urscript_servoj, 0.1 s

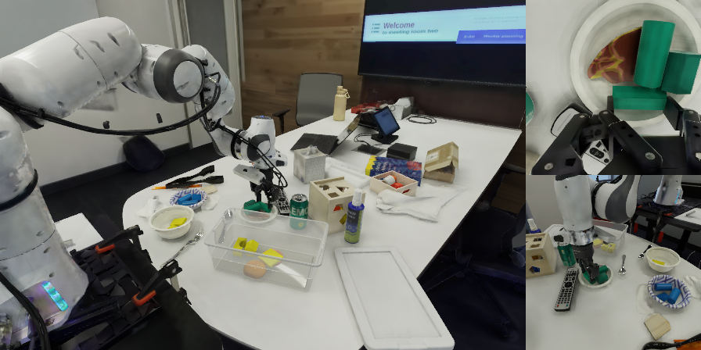R joints 4 68 3 -76 -7 144 11, 702 90 33, 0 0 -100, 3 100 0, 60. Camera 13 -581 631, 64 63 -44, 69 -72 -2
servoj([0.0771, 1.1898, 0.0550, -1.3229, -0.1147, 2.5046, 0.2004])
rq_move(81)

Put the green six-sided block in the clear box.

servoj([0.0702, 1.0688, 0.0628, -1.4123, -0.1161, 2.4730, 0.1865])
rq_move(198)
